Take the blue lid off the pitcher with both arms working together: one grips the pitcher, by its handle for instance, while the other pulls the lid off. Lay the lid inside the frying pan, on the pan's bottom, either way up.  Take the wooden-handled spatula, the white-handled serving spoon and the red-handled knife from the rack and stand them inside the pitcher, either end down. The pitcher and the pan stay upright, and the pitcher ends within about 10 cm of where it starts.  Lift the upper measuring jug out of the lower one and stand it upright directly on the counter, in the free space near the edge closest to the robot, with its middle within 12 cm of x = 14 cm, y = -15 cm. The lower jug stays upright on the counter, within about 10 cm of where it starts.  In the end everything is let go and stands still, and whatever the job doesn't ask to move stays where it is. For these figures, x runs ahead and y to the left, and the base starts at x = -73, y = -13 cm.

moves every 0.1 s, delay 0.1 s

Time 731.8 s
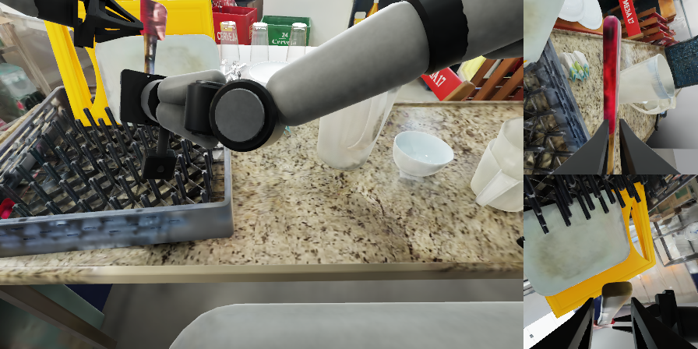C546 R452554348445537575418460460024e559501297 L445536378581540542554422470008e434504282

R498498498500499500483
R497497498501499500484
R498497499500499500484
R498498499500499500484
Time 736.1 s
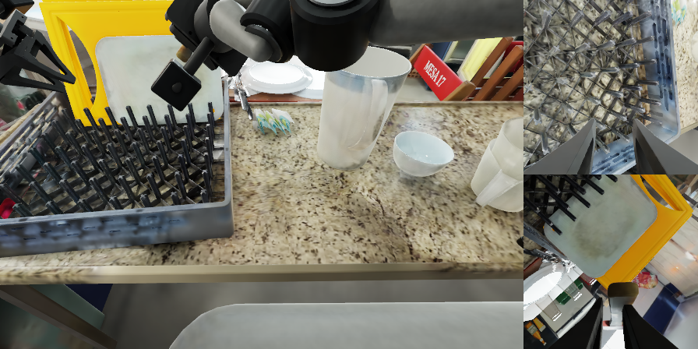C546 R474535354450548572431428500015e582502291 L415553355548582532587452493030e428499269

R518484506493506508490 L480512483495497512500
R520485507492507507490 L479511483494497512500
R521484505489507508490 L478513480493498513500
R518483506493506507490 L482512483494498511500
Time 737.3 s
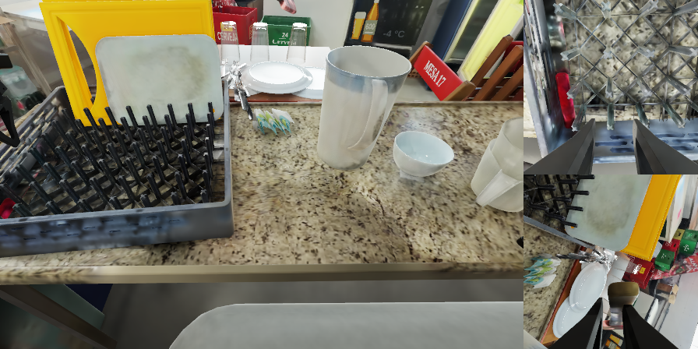C546 R495517359450558565462418544015e596503284 L390570334499599510600500508030e425499262

R520483509493507507490 L482510486495498511500
R522485508491507508490 L484511491497499509500
R525482508488508510490 L481519488496499511500
R521484509493507507490 L487515490497499507500
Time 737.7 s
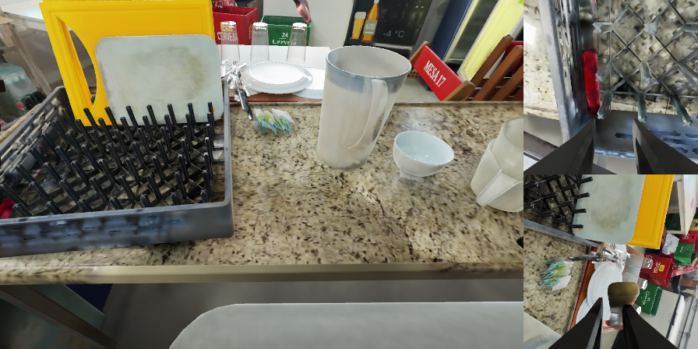C546 R503510361449561561475422558015e598503282 L383576327483599502598517511030e425500262

R521485508493507507490 L492519493497499503500
R522483506489508510490 L491522497
R518483508493507507490 L493515498
R521484509493507507490 L496512496
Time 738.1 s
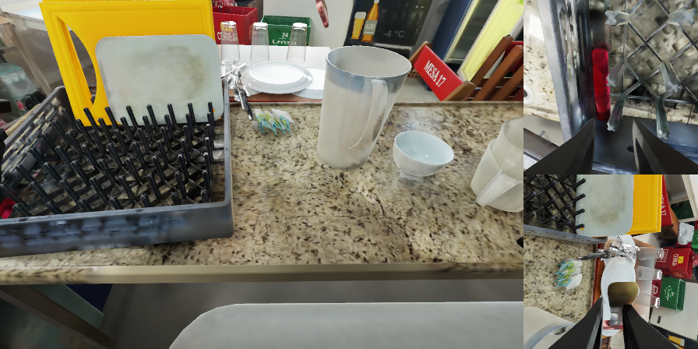C546 R512503364448562558491428569015e599502280 L380584325479598499597521510030e424502263

R522482506489507509490 L496509499
R517482506493506507490 L496505500
R518483507493507507490 L497501500
R519479504489507509490 L497499500
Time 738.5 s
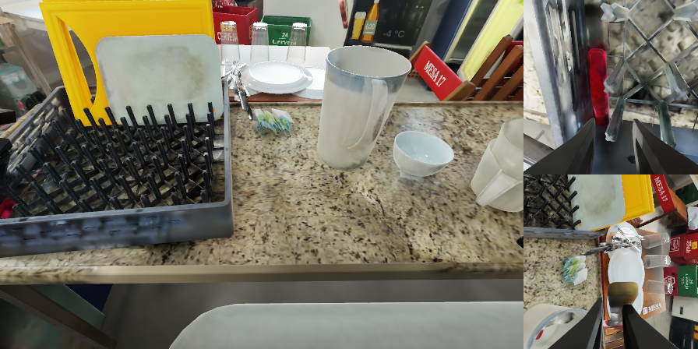C546 R520499367447565555504437578015e600501279 L379587325479598499597521510030e424504264

R516481506494506507490 L498499500
R515481505494506507490 L498499500
R518479504490506510490
R516482505493505507490
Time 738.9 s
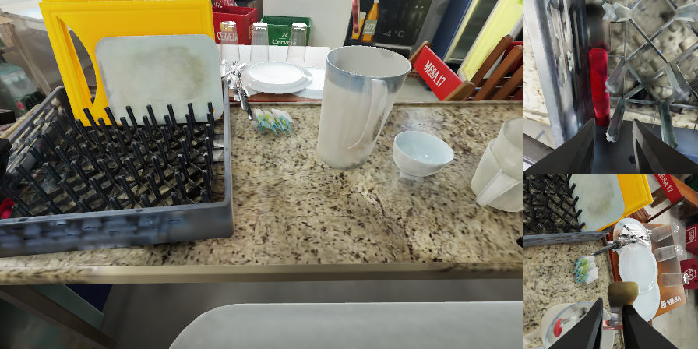C546 R527493369445566551517449584015e598499279 L379587325479598499597521510030e424504264

R514482504494505507490
R513482502492505507490
R516482505493506507490
R512483503495505506490
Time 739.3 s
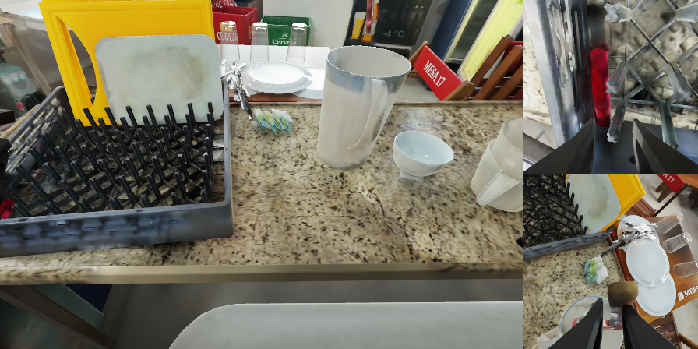C546 R535487371442566548529462588015e596497280 L379587325479598499597521510030e424504264

R507485503495504505490
R507488503496503504490
R505489502497502503490
R504491501498502503490
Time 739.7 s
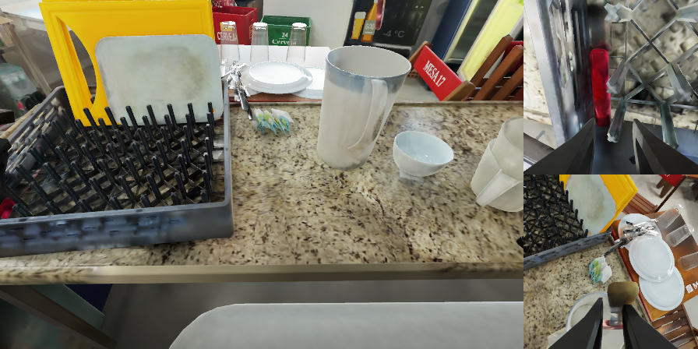C546 R539483373441566546536471589015e594495280 L379587325478598499597522510030e424504264

R503492501499502502490
R503493501498502502490
R503492501498502503490
R503492502498502503490
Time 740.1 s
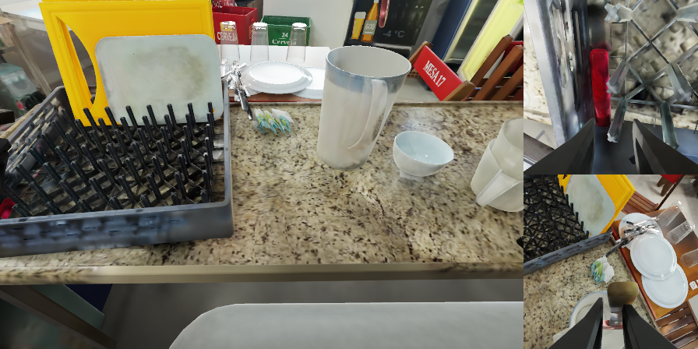C546 R541481373440565546540475588015e592494280 L379587325478598499597522510030e424504264

R502493501
R500495500
R499496500
R499497500
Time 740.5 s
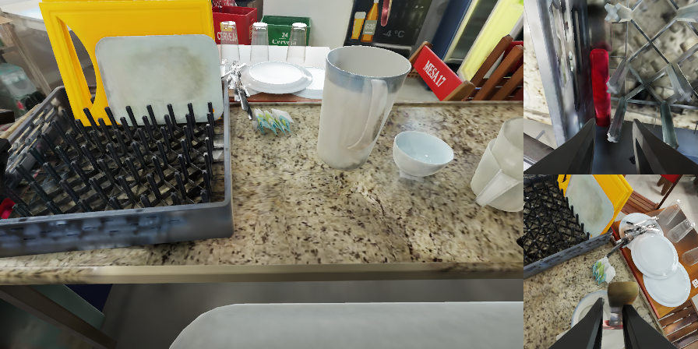C546 R543480374439565545541477588015e591493281 L379587325478598499597522510030e424504264

R499496500
R499496500
R499497500
R499497500
R499498500
hold
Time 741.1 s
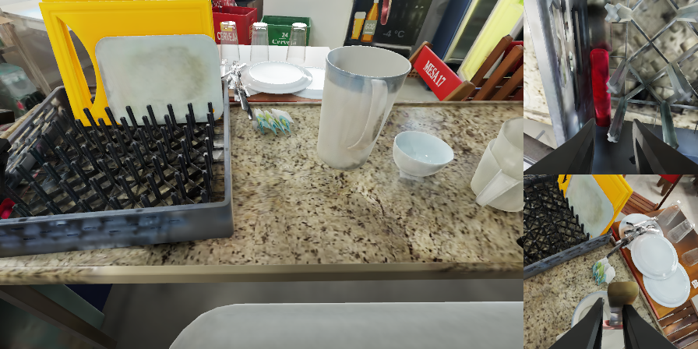C546 R542480374439565546541477588015e591493281 L379587325478598499597522510030e424504264

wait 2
R502513504498500501490 L498504500
R504528509498500502490 L497509500
R505530509498500502490 L497510498
R509536512496501502490 L497510498
R508536511497500502490 L497511500
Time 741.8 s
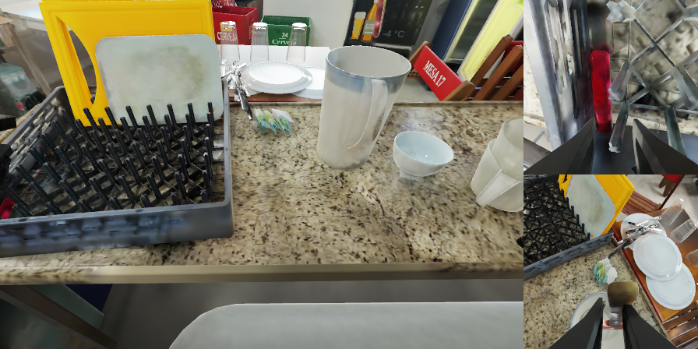C546 R543487376438564545542479588015e594497282 L377590324478598499597522510030e423505264

R505532509 L497510499
R506533509497500501490 L498510499
R506535510496501501490 L498511500
R504531508496500501490 L499510500
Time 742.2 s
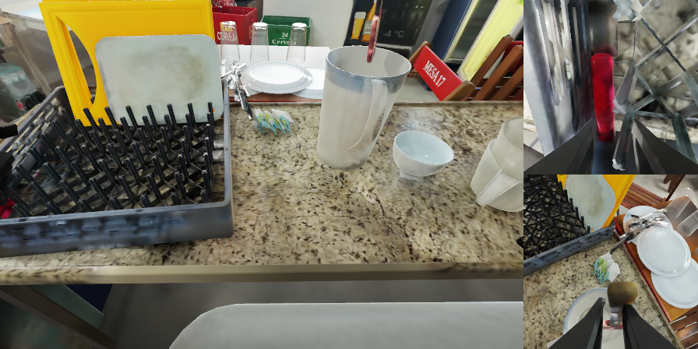C546 R545499380436564542542483589015e598503284 L375594324478598499597522511030e423507265

R504534508496500501490 L500510501
R503536509496500501490 L499511501
R503533508496500501490 L499510501
R503534508495501501490 L500509500
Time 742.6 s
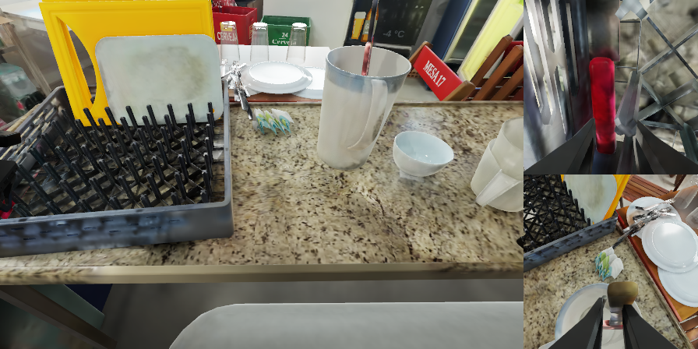C546 R546511383435566539542488590015e599508285 L374599323478598499597522511030e422509267

R502535509495500501490 L500509501
R502532508496500501490 L500508501
R501535508495500501490e502519509 L500506501
R503537510495501501490e501520509 L501504502
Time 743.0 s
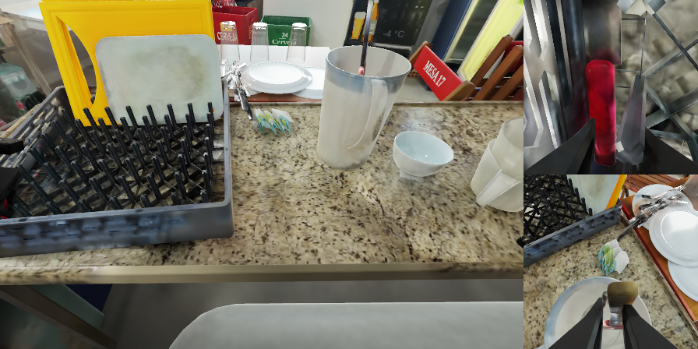C546 R547523386435567535542493590015e600513288 L374603323478598498597522511030e422510268

R501532507496500501490 L501502502
R499529504497499501490 L501500502
R502529505497500501490 L502499502
R502529504 L502499503
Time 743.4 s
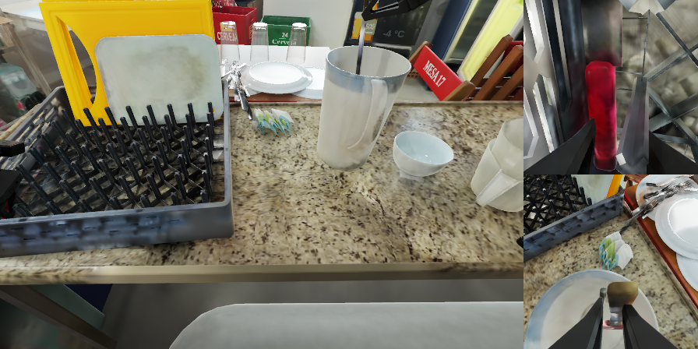C546 R547534389434568532542498591015e600518290 L373604323478597498597522511030e422511268

R501526502 L502499502
R500524500 L502499502
R500522499 L502499502
R501519499 L501499502
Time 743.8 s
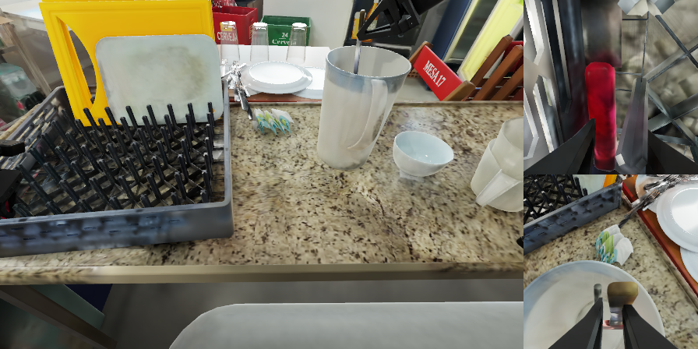C546 R548543390434568532543499590015e601523291 L373604323478598498597522511030e422511268

R501517499
R500511499
R500507499
R500503499500500500516
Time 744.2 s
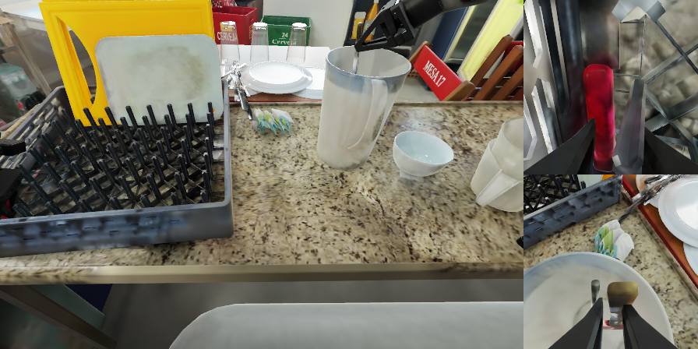C546 R548548390434568532543499590015e602525290 L374604324478598498597522511030e422511268

R500503499500500500516
R500503498500500500514
R500503498
R500503499
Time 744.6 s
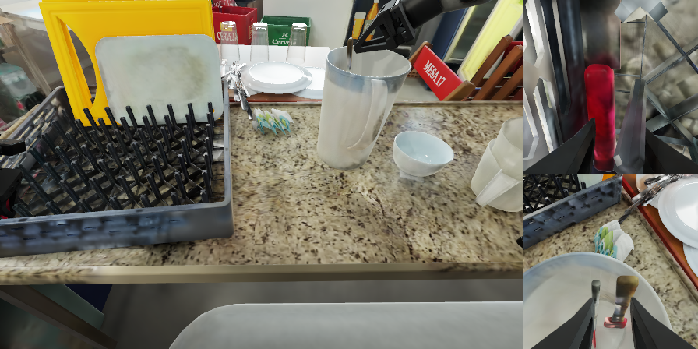C546 R548548390434568532543499590029e602525290 L374603324478598499597522511030e422511268

R500502500
hold
R500499500
R501498499
R505492497
R509485496
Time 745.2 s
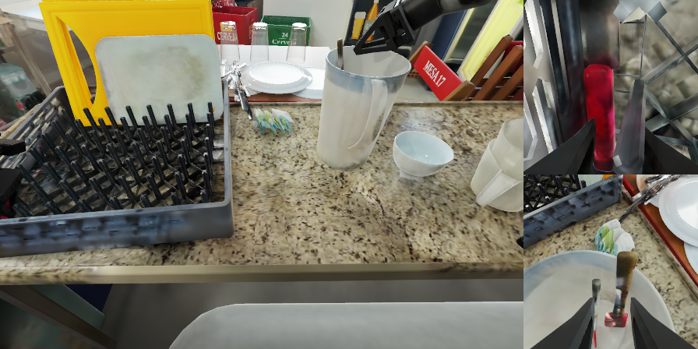C546 R548548390434568532543499590029e603525290 L374604324478598499597522511030e422511268

R513474494500500500515
R513468493500500500515
R511470496501500500508
R509476498
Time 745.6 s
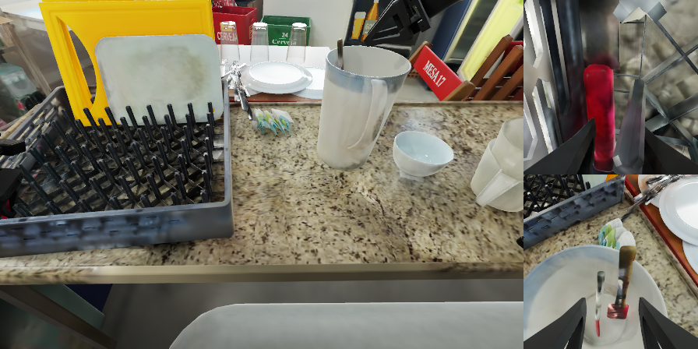C546 R552541387434568531542499591043e603521288 L374604324478598499597522511030e422511268

R507480498
R507482498
R505483498
R505485498
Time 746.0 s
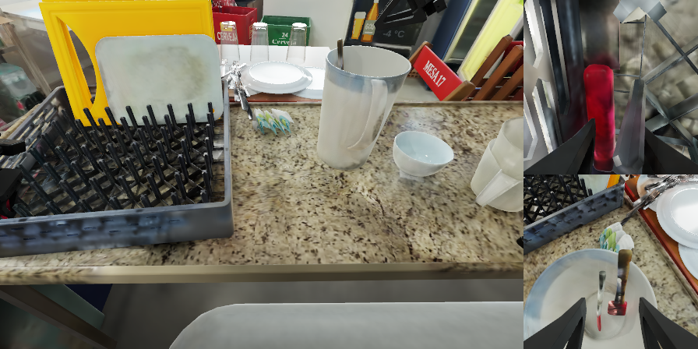C546 R554535386433568530542500591043e603518287 L374604324478598499597522511030e422511268

R504488499
R504489500
R504490500
R504489499
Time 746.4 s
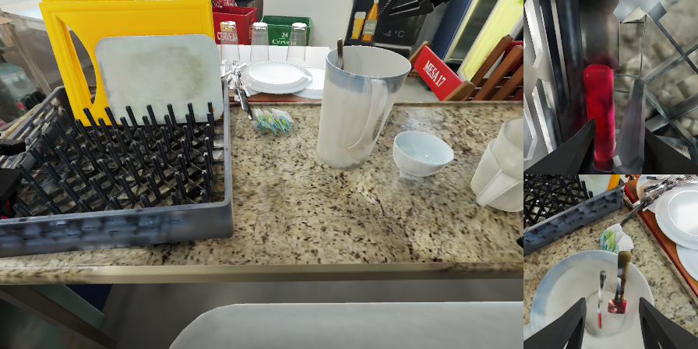C546 R555532386433568531542500591043e603517287 L374604324478598499597522511030e422511268

R503488499
R503489499
R502492500
R501495500
